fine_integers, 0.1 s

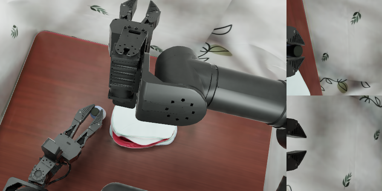R 512 100 446, 85 5 -52, -5 100 3, 29. L 305 200 136, 93 -29 -24, -31 -95 -7, 25. Camera 156 7 1018, 26 7 -96, 25 -97 0
51195,9999,44553,-313,21234,568,2903,30485,19961,13597,23249,-4419,18418,2540

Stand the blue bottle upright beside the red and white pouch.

51177,10002,44576,-303,21231,579,3000,27465,20287,10662,24356,-3189,17037,1254
